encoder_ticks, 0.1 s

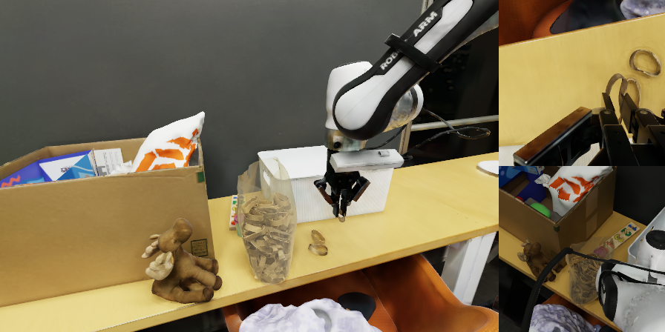R joints -2 42 -1 -97 -2 139 31, 668 -34 102, -1 -1 -100, 54 84 -2, 14. Camera 368 470 427, 75 -56 -34, -61 -79 -4
2023,2522,2038,940,2029,3628,2404,14

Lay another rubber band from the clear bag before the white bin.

2008,2583,2047,965,2033,3670,2380,0
